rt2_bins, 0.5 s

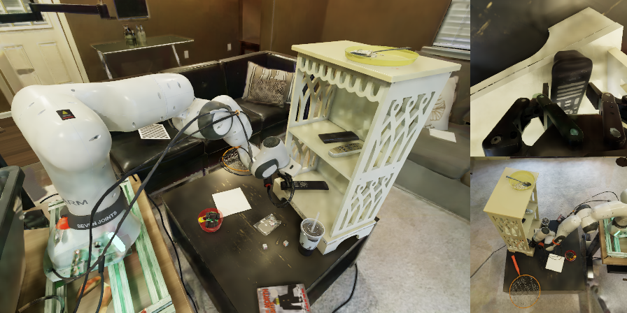R 761 88 113, 45 -2 -89, 50 83 24, 55. Camera 82 -498 900, 42 70 -58, 85 -52 -1

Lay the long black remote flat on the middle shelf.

0 111 128 155 128 128 128 210
